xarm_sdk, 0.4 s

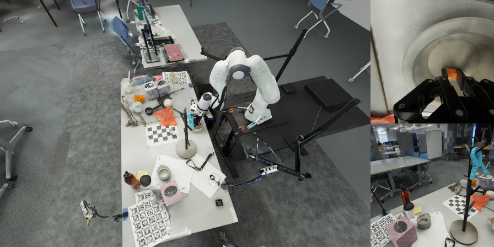R 503 -105 19, 27 2 -96, -10 99 -1, 20. Camera 811 676 1298, -15 -53 -83, -96 28 0
arm.set_servo_cartesian([503.3, -105.1, 18.8, -179.7, 16.0, -174.2])
arm.set_gripper_position(199)

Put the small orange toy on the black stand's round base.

arm.set_servo_cartesian([502.5, -104.6, 44.9, -179.6, 16.0, -174.0])
arm.set_gripper_position(0)
